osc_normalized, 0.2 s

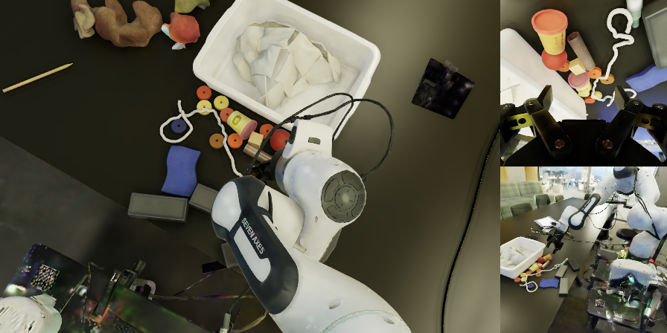R 562 -9 129, 28 44 -86, -89 46 -5, 80. Camera 286 -114 1029, 25 14 -96, 48 -88 0

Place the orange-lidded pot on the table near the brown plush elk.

[-0.017, -0.222, -0.116, 0.053, 0.019, -0.058, -0.83]
